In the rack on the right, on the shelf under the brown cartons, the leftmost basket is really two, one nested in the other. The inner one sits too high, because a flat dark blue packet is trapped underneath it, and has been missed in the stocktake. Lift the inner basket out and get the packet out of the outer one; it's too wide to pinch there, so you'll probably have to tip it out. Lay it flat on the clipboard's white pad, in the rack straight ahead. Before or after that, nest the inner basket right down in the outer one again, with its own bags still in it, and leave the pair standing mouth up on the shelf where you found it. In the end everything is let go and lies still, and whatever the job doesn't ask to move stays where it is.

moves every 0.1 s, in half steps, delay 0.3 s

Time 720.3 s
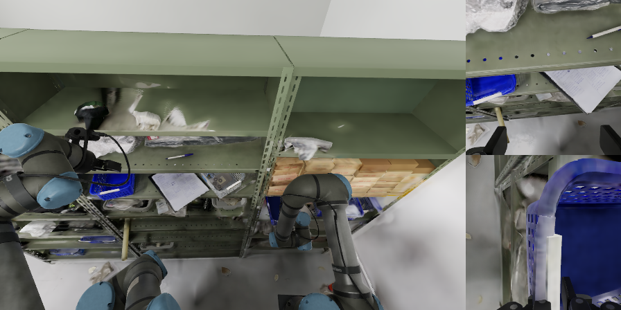C546 R602810395498591542495458591013 L389640365504587549600499494088

R525476467498488498490
R550452435496474498490
R568432411494466497490
R566432413494466497490
R566432413494466497490
R568432413496464496490
R568432413496464496490
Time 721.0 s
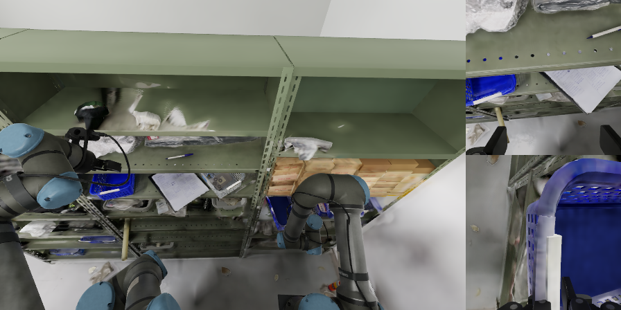C546 R612800382492592538478461589013 L389640365504587549600499494088

R568432413496466496490
R566432413494466497490
R566432413494466497490
R568432413494464497490
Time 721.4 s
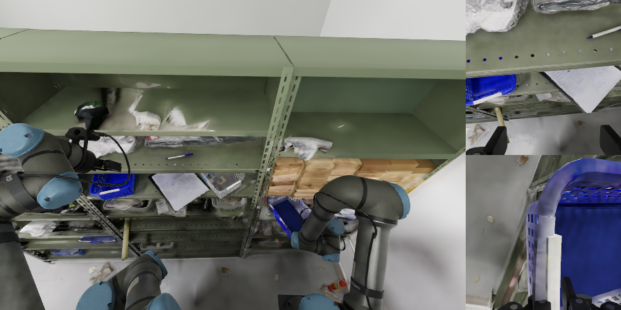C546 R623789368487593533459464584013 L389640365504587549600499494088

R568432413496464496490
R568432413496464496490
R566432413496466496490
R567428421496468496490
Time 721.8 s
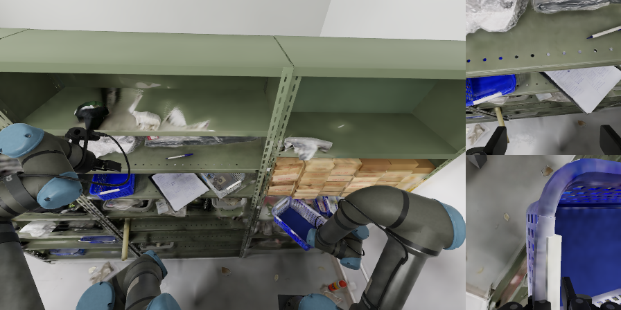C546 R638775349482595525439469573013 L389640365504587549600499494088

R565424427496470498490
R563416442498474500490
R562412452500478502490
R557402470502484504490
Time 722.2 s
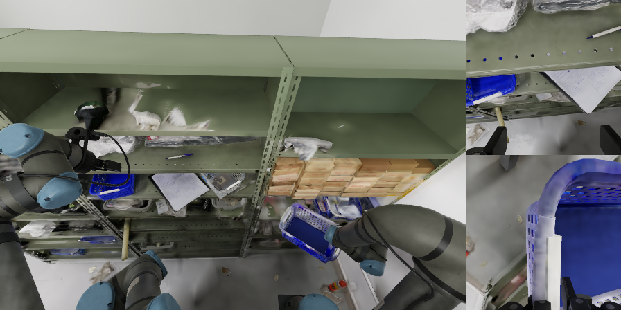C546 R650762334479596518424473559013 L389640365504587549600499494088

R554398479505488506490
R550388495507494509490
R548386501507496511490
R549380511507498511490
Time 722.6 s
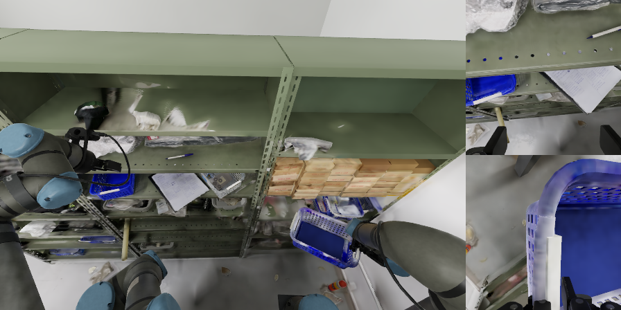C546 R659747328476596516418471550013 L389640365504587549600499494088

R547380509507498511490
R547380511507498511490
R545380512507498511490
R548380513507498511490
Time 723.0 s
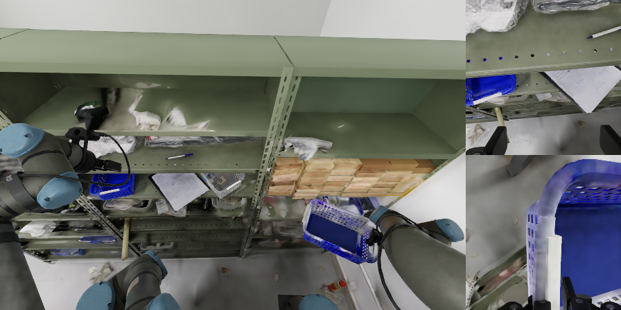C546 R670723328468593520420462546013 L389640365504587549600499494088

R548380513509500511490
R547382511509500511490
R545384512507500513490
R547384511507498513490
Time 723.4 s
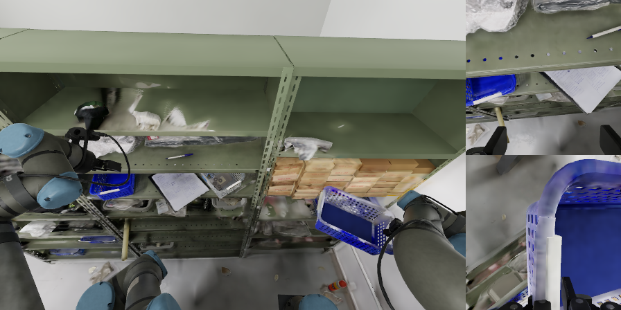C546 R677703330462590523422456544013 L389640365504587549600499494088

R548384513507498513490
R548384513507500511490
R548384515507500511490
R546392520507504507490
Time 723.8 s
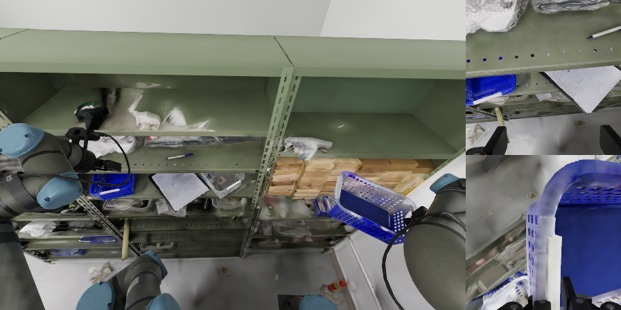C546 R687678333454584528426446540013 L389640365504587549600499494088

R545396528508508503490
R542406536508514497490
R540412542508516495490
R535428545505520491490
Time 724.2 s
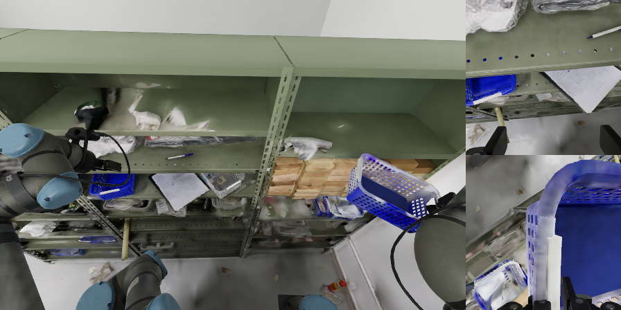C546 R696657336451581533429441539013 L389640365504587549600499494088

R531438549505520489490
R529448553507524485490
R528444556506526483490
R526448560506530481490
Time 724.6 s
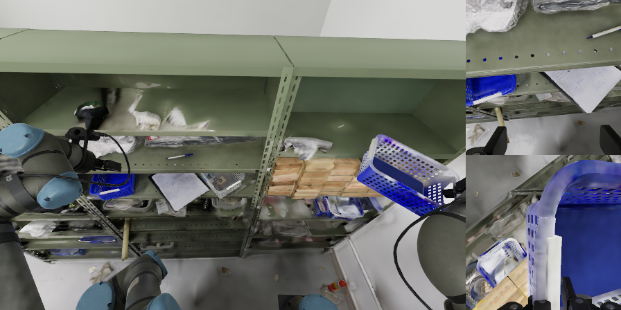C546 R702644343458581541431443544013 L389640365504587549600499494088

R524452564504530480490
R525456568506532477490
R523458570506534475490
R525458570506536475490
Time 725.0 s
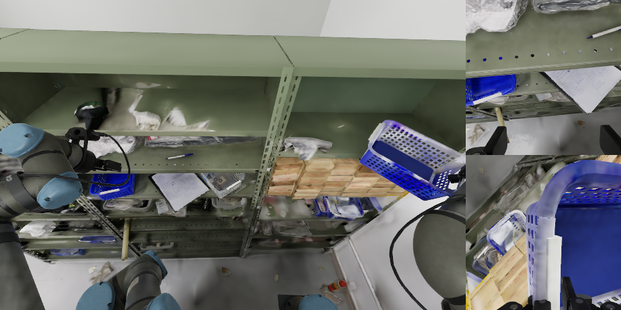C546 R708633355478584551434449555013 L389640365504587549600499494088

R523458570506536475490
R525456568506534477490
R523456568506534475490
R525456568506534475490
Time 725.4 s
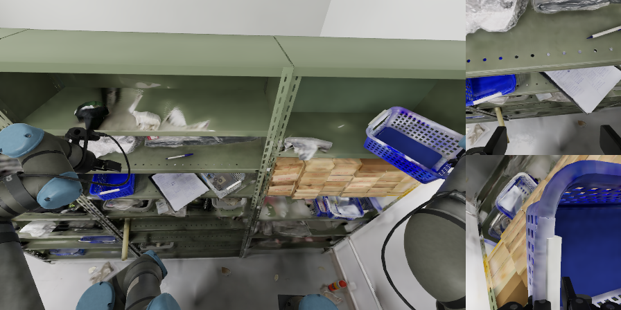C546 R712626366501583555439457566013 L389640365504587549600499494088

R525456570506536475490
R525456568506536477490
R525456570506536475490
R516474545502520484490
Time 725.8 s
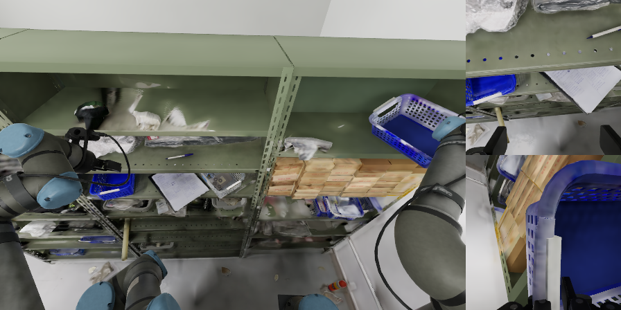C546 R718617380529579555450464579013 L389640365504587549600499494088

R506492522501508494490
hold
hold
hold
